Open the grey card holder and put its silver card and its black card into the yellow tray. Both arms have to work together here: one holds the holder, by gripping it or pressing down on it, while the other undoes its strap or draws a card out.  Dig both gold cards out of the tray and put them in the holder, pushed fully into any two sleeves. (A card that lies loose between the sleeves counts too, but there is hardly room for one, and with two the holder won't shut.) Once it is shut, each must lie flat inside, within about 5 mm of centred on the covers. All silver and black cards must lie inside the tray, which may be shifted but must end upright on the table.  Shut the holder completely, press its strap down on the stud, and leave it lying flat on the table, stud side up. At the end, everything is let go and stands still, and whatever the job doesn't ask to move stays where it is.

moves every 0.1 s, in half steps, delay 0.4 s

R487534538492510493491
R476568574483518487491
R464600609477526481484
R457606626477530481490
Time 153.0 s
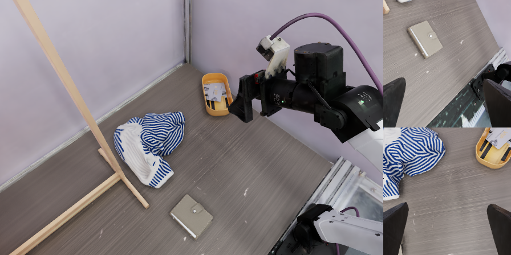C557 R533618346442552563579515559088 L479627243512529595576436510088

R457592629483534482483
R459564630490536487490
R455552634495536487484
R455564634492536486490
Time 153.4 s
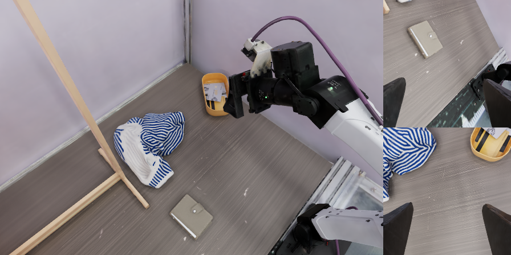C557 R529636358454568557585514550070 L479627243512529595576436510088

R457580629487536482483
R462588621482536480490
R467590614479536480484
R470592608477536476490
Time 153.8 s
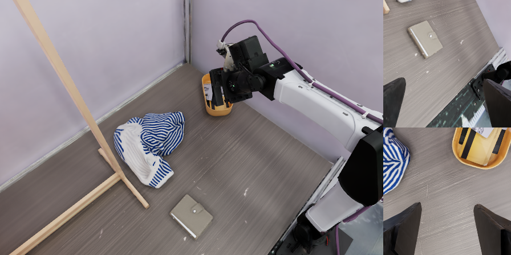C557 R523650377470577556593510536052 L479627243512529595576436510088

R488562563482528480492
R505534520487518485500
R525508479489512488500
R518478483499506494500
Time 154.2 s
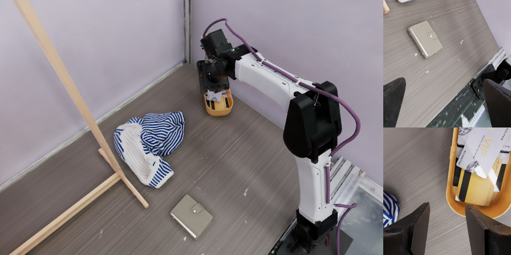C557 R514666398485584552598505521034 L479627243512529595576436510088

R509472495503506498500
R507472496503504498500
R505472497
R502472499
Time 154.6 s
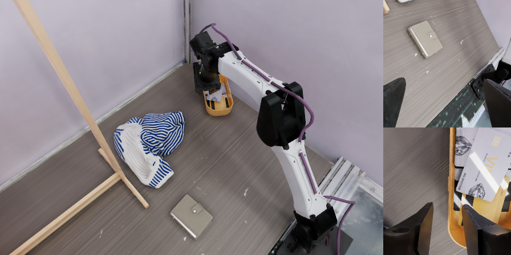C557 R514674401493588547599500515033 L479627243512529595576436510088

R498470501505500501500
R496472505506500503500
R494478506506500503500
R493490504
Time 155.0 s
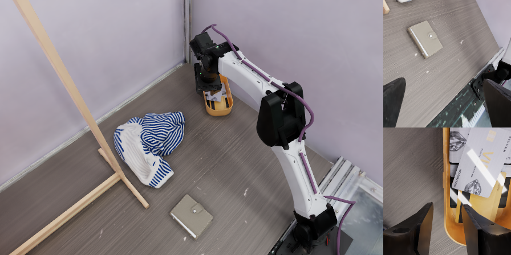C557 R515675400496589546599498513033 L479627243512529595576436510088

R495502503
R497510502
R499510503
R499510503
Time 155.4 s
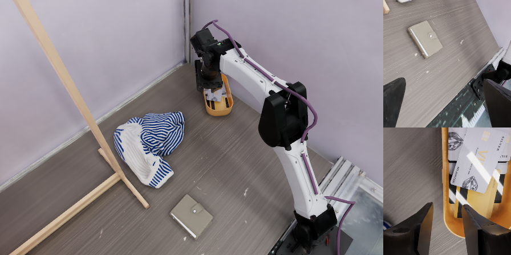C557 R515670401495588548599499512033 L479627243512529595576436510088

R499510503
R499510503
R501510502
R500510500
R502510499
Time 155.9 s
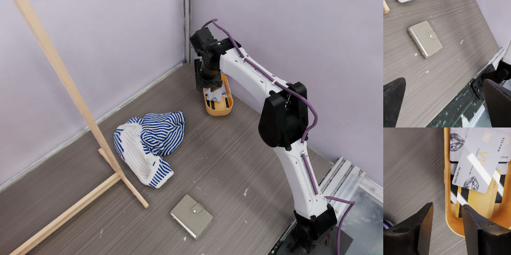C557 R515669401495587549599499512033 L479627243512529595576436510088

R502510499
R502510499
R502510499
R502510499
R502526499
R503540501
R503550501
R502540499
R500530504497500499492
R500526504498500501492
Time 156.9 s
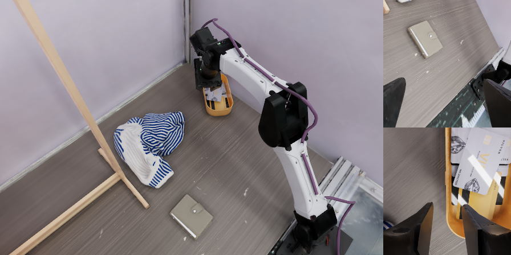C557 R514670401494587549599500512033 L479627243512529595576436510088

R502532503497500499494
R501536502
R502540499
R503546498494500497500
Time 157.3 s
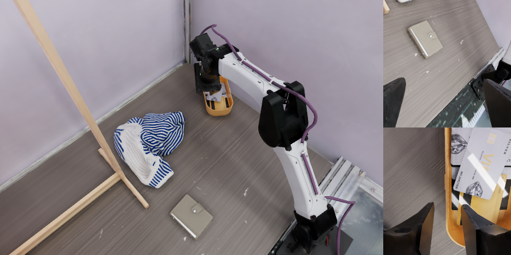C557 R514674401495587549599499512028 L479627243512529595576436510088

R505544497494500497500
R507538496494500497500
R506530494494500497500
R506524494
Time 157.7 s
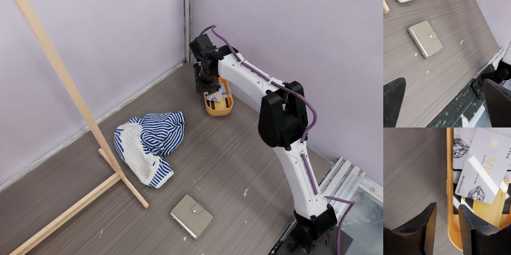C557 R514676402494587550599500512025 L479627243512529595576436510088

R504524495
R504522495
R504516495
R502508496
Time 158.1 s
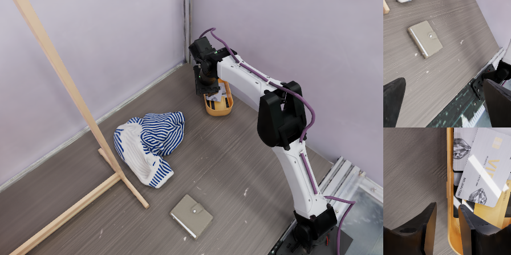C557 R514678402495587549599499512025 L479627243512529595576436510088

hold
hold
hold
R499498498500498500492
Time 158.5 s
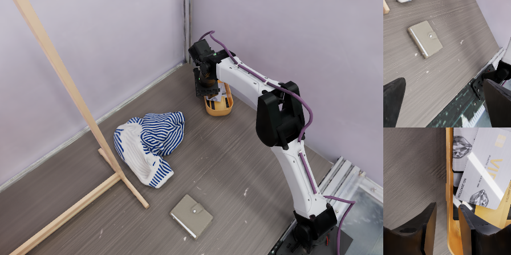C557 R514681401496588547599498512025 L479627243512529595576436510088

R499498498500498500492
R499498498501500502486
R500498500501500502488
R500498500501500502490
R498490504502500503494
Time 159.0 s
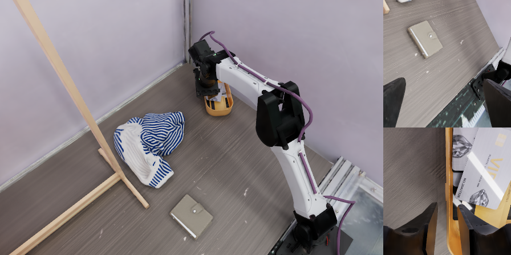C557 R514681401496588547599498512021 L479627243512529595576436510088

R496488505
R496488505
R495488503
R495488503
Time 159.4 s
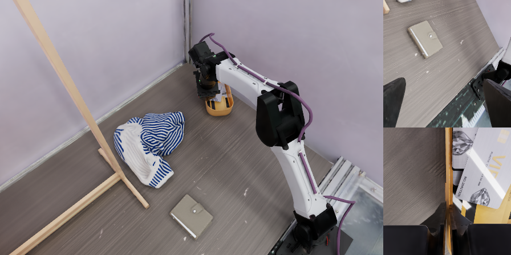C557 R515682401496589546599498513004 L479627243512529595576436510088

R495488503
R498488504
R498490504
R498490504
R497490502
R498490504
R497492502
R497494502
R497494502
R497496502
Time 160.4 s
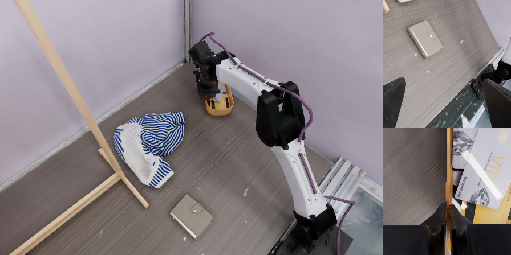C557 R515682401496588546599498513003 L479627243512529595576436510088

R497496502
R498496501
hold
hold
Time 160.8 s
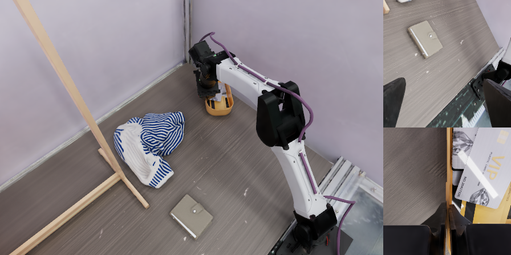C557 R515682401496588547599498512003 L479627243512529595576436510088

R507498480502486499498
R514498457502474499498
R521500437501462497498
R526506429500456496498
R526508437503454494498
R527508438504452495498
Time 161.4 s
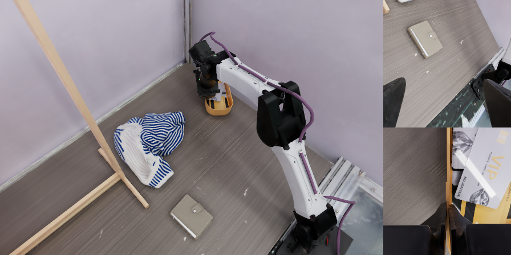C557 R515681399493588547599500515003 L479627243512529595576436510088

R529508435503452494498
R529508435503450494498
R532508435505450493498
R533508437505450493498
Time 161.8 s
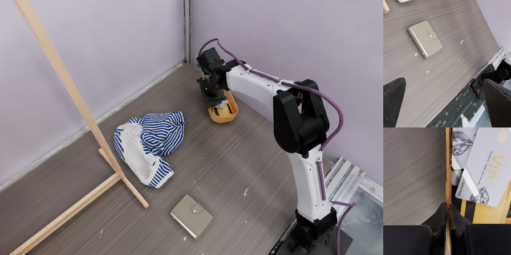C557 R517680389484588544595502530003 L479627243512529595576436510088

R532508440506454494498
R530508448506458494498
R527508459506464494498
R521508476506472494498
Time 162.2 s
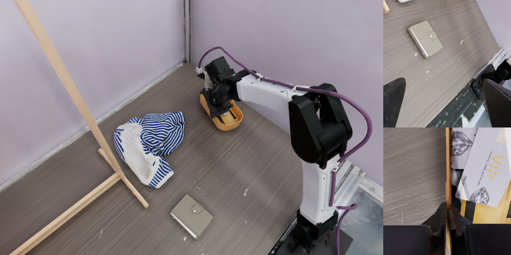C557 R520680378475588540587503549003 L479627243512529595576436510088

R519510480506476494498
R520512482505478493498
R522514478503480494498
R520510479503482494498
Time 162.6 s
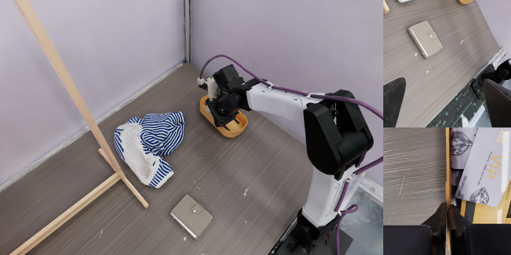C557 R523680369467588535576503564003 L479627243512529595576436510088

R521510481503482494498
R521510481503484494498
R521512481503484494498
R519514485503486494498
